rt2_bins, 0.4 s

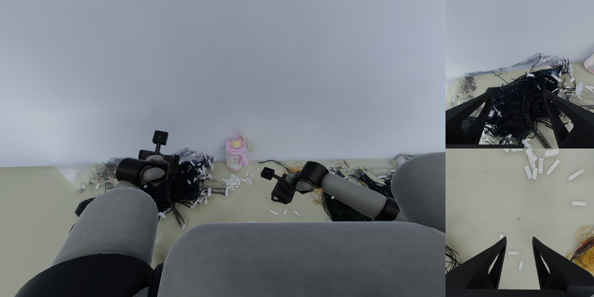R 380 -171 61, 14 20 -97, 82 -57 0, 47. L 462 290 200, 74 12 -66, -3 -98 -21, 89. Base. Camera 63 62 678, 69 -1 -72, -1 -100 0

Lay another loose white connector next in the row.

0 169 124 129 131 131 125 121 128 128 128 128 128 128 3 128 128 128
